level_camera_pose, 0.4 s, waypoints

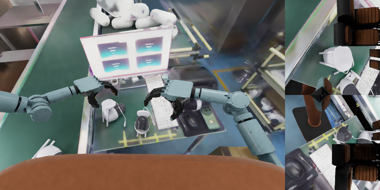R 95 524 323, -3 95 -30, 67 -20 -71, 117, tips -78 -52 121, -112 -183 108, -88 -196 104, -14 -81 61, 5 -92 52. L -220 588 426, 0 97 -24, 46 21 86, 109, tips -78 60 117, -102 182 108, -77 192 105, -12 82 61, 8 91 52. Base. Camera 775, -1 79 62, 100 1 0
R524631331497595470567480429117t500500500i500500500m500500500r500500500l500500500 L445647356500597476546521586109t500500500i500500500m500500500r500500500l500500500 B500500500

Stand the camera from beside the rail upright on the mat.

R520633334489594469562482424112t500498499i502504502m502504502r500500501 L443645356501598478537520591117t500499500i498504498m498504498
